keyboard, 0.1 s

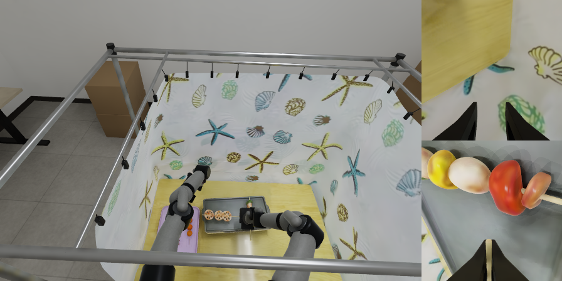R 191 1107 494, -17 87 47, -5 47 -88, 3. L -115 1030 648, -58 75 31, -77 -63 7, 24. Camera 1212, 1 72 69, 100 -2 0

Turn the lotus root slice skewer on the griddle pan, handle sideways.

R> d2 f5 s1 x3
